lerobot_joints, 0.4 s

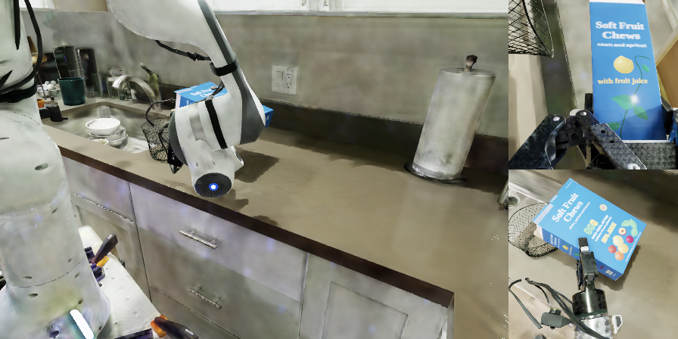R joints -2 3 -3 -160 122 93 -64, 476 182 179, 60 80 11, 8 -19 98, 57. Camera -23 -504 431, 62 64 -45, 72 -69 2
{"j1.pos": -2.3, "j2.pos": 2.7, "j3.pos": -2.9, "j4.pos": -159.5, "j5.pos": 121.8, "j6.pos": 92.6, "j7.pos": -64.1, "grip.pos": 65}

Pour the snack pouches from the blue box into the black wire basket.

{"j1.pos": -0.2, "j2.pos": -9.3, "j3.pos": 1.5, "j4.pos": -161.7, "j5.pos": 120.5, "j6.pos": 109.9, "j7.pos": -74.5, "grip.pos": 64}
